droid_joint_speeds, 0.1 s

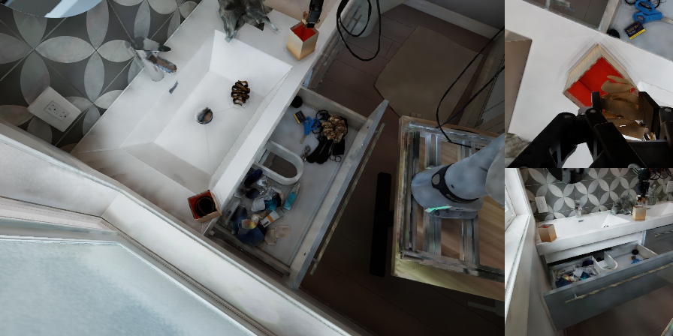R joints -27 18 -9 -97 3 115 -40, 533 -368 143, 0 -1 -100, -7 100 -1, 42. Camera 554 326 751, 7 -29 -95, -97 -23 -1

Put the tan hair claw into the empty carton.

[-0.01, 0.05, 0.00, 0.09, 0.00, -0.07, -0.01, 0.98]
